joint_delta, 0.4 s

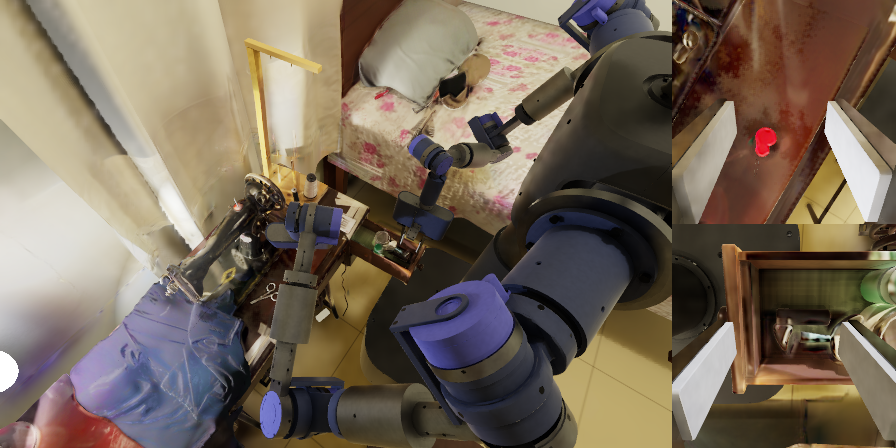R joints 118 -94 -130 -93 23 106 -26, 210 -9 162, -1 18 -98, 100 0 -1, 52. L joints 57 67 -46 -107 -39 92 -8, 448 209 245, 18 -28 -94, -86 -51 -1, 44. Camera 124 574 1071, 29 -48 -83, -85 -53 1

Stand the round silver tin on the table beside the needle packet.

R564525548591537465435522 L445492503569380551689502
